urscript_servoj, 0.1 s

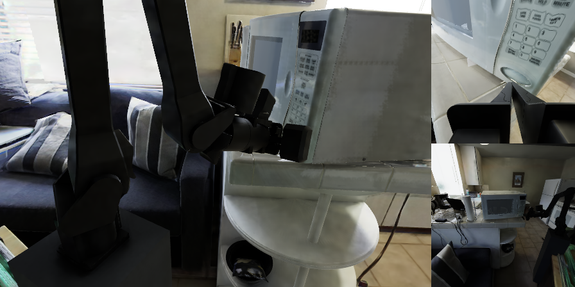R joints -29 93 15 59 -10 -13, 339 -151 64, 90 -29 -32, -25 -95 16, 0. Camera -142 -241 269, 81 39 -43, 45 -89 5
servoj([-0.5011, 1.6282, 0.2670, 1.0300, -0.1776, -0.2305])
rq_move(255)

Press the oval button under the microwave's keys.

servoj([-0.5010, 1.7382, 0.2928, 1.1357, -0.1769, -0.2276])
